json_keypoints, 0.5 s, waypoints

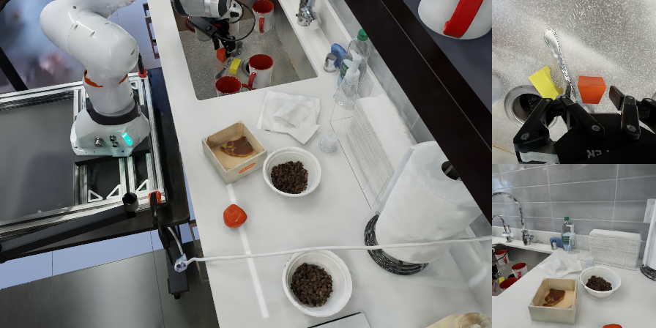R 369 438 -139, 1 -8 -100, -48 87 -7, 66. Camera 181 -791 942, 12 53 -84, 97 -22 0
{"arm": {"points": [367.7, 447.1, -19.7, 389.9, 400.5, -136.3, 348.1, 475.7, -142.4]}}

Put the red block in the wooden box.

{"arm": {"points": [370.6, 451.1, -25.8, 395.5, 405.5, -142.2, 353.9, 480.4, -148.7]}}
